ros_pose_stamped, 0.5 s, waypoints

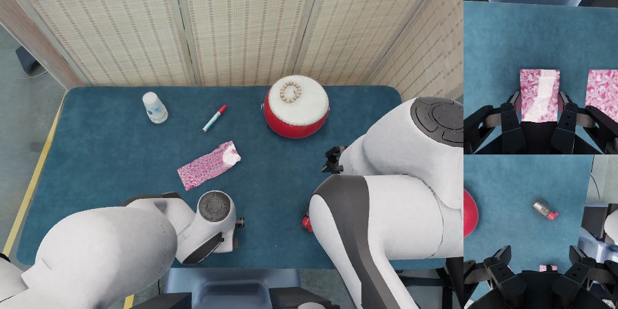R 336 -256 325, 4 1 -100, -100 -2 -4, 85. L 304 3 18, -1 -1 -100, 1 100 -1, 52. Camera 199 -34 879, 39 0 -92, -4 -100 -2
right_pose: {position: {x: 0.3365, y: -0.2562, z: 0.3250}, orientation: {x: -0.714, y: 0.699, z: -0.010, w: 0.016}}
right_gripper: {position: 0.0849}
left_pose: {position: {x: 0.3041, y: 0.0026, z: 0.0182}, orientation: {x: -0.003, y: -1.000, z: 0.007, w: 0.005}}
left_gripper: {position: 0.0518}

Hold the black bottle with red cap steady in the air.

right_pose: {position: {x: 0.3203, y: -0.2794, z: 0.1862}, orientation: {x: -0.847, y: 0.528, z: -0.061, w: -0.027}}
left_pose: {position: {x: 0.3045, y: 0.0026, z: 0.1023}, orientation: {x: -0.003, y: -1.000, z: 0.007, w: 0.004}}
left_gripper: {position: 0.0657}
